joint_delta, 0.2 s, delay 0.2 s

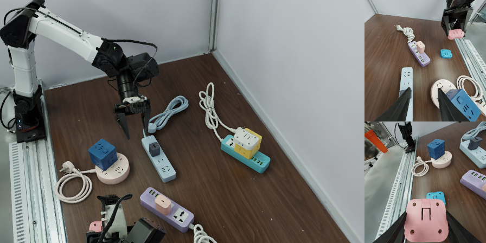R joints 31 72 36 -27 -51 -36, 151 -158 114, -15 81 -56, 96 -2 -30, 64. L joints -29 103 73 -31 48 46, 300 91 143, -8 -81 -58, -99 2 11, 51. Camera 185 -572 896, 24 64 -73, 94 -35 0

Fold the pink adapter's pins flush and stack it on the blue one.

R490431445513583393459 L498553563416357517501
